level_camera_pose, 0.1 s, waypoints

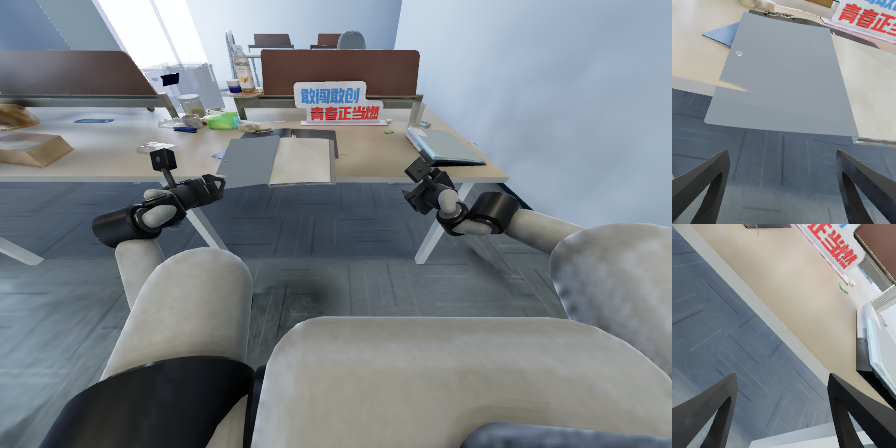R 228 315 464, -23 31 92, 69 -62 38, 61. L -361 313 457, 4 29 96, 97 -25 3, 75. Base. Camera 383, 0 72 69, 100 0 0
R557579366477531592569438538061 L410578364504529596597475503075 B500500500

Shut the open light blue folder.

R556579366477531592568437538061 L407582367504530595597475504074
